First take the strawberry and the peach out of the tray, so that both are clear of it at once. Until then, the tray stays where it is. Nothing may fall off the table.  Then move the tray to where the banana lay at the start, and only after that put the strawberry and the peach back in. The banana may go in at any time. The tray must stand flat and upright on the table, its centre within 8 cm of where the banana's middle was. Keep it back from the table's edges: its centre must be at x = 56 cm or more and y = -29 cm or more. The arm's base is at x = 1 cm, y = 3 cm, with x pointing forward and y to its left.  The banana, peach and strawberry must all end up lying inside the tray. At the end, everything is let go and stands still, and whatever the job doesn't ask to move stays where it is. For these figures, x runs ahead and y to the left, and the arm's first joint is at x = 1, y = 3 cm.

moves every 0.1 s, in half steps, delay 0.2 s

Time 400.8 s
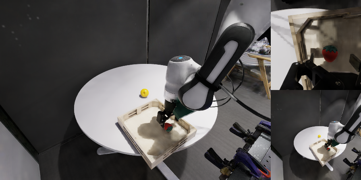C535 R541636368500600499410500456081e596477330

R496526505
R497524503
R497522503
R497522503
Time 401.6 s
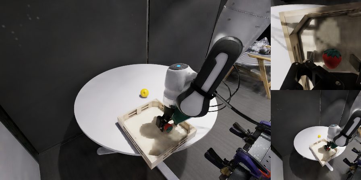C535 R541643368500600499410500456081e593482333

R500500503503498500460
R500500503503498500460
R502500501503500500460
R500500500500500500460
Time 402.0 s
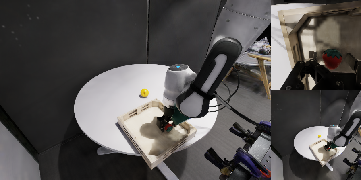C535 R541643368500600499411500455059e592483333

R501500498500502500460
R501500498500502500460
R501500498500502500460
R501500498500502500460
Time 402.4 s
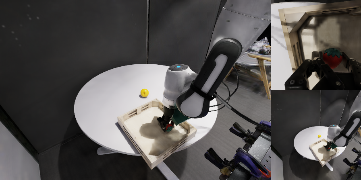C535 R541643369500600500411500455044e592483332

hold
hold
hold
hold
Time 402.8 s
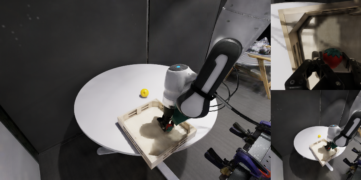C535 R541643369500600500411500455044e592483332

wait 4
R510454510
R519408521
R543380551
R568362572
R581380575
